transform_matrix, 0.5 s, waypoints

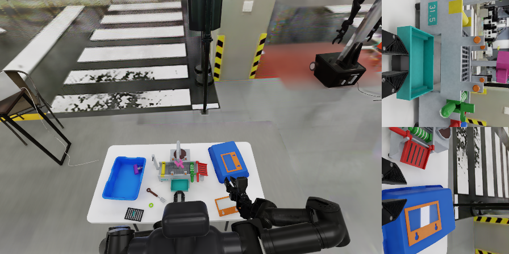R 377 -264 237, 83 10 -54, 8 -100 -6, 22. L 378 47 47, 97 -3 -26, -3 -100 0, 24. Camera -77 -35 1304, 64 -1 -77, -5 -100 -2
right matrix: 0.545 0.078 0.835 0.377 -0.007 -0.995 0.098 -0.264 0.838 -0.059 -0.542 0.237; gripper: 0.022
left matrix: 0.259 -0.032 0.965 0.378 -0.004 -0.999 -0.032 0.047 0.966 0.004 -0.259 0.047; gripper: 0.024

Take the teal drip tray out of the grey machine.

right matrix: 0.544 0.078 0.836 0.377 -0.007 -0.995 0.097 -0.264 0.839 -0.059 -0.541 0.236
left matrix: 0.259 -0.034 0.965 0.368 -0.003 -0.999 -0.034 0.046 0.966 0.006 -0.259 0.046; gripper: 0.000
